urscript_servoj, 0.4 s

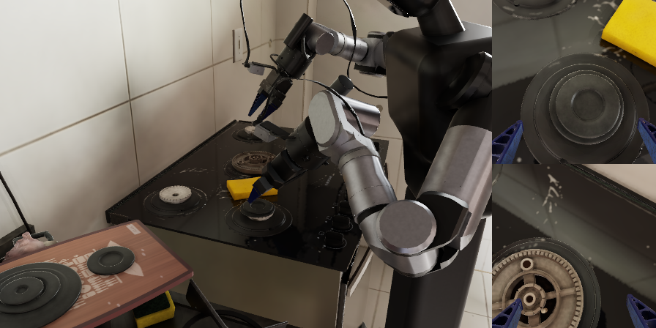R joints -2 -76 -19 -131 -72 72 -68, 397 -330 123, 63 16 -76, 26 -97 0, 82. L joints -38 41 -31 -139 38 90 57, 366 39 67, 52 -42 -74, -62 -78 0, 95. Camera 372 920 521, 4 -91 -40, -100 -4 -1
servoj([-0.0389, -1.3186, -0.3316, -2.2845, -1.2582, 1.2641, -1.1854]) # right
rq_move(52) # right
servoj([-0.6616, 0.7186, -0.5342, -2.4321, 0.6652, 1.5661, 0.9983]) # left
rq_move(22) # left

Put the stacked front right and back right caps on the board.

servoj([-0.0388, -1.3186, -0.3322, -2.2845, -1.2593, 1.2641, -1.1860]) # right
rq_move(51) # right
servoj([-0.6215, 0.7175, -0.5832, -2.4318, 0.6119, 1.5292, 1.0146]) # left
rq_move(20) # left
